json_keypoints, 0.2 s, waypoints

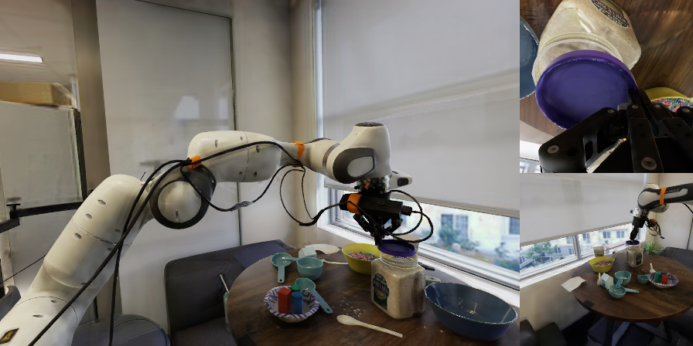R 788 -62 178, 28 14 -95, -37 93 3, 4. Camera 166 -554 439, 44 89 -7, 89 -45 -3
{"arm": {"points": [754.5, -79.2, 291.7, 792.1, -73.3, 177.3, 783.3, -51.5, 178.0]}}

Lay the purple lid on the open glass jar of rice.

{"arm": {"points": [754.8, -83.1, 305.6, 792.8, -79.2, 191.4, 785.7, -60.4, 191.4]}}
